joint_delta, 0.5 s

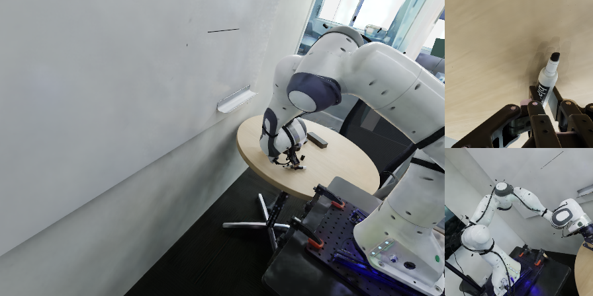R joints 18 70 -43 -117 24 155 100, 367 -354 18, -40 -43 -81, 74 -68 0, 17. Camera 165 678 685, 42 -71 -56, -77 -61 19

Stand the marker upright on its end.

R497433490475371467256483
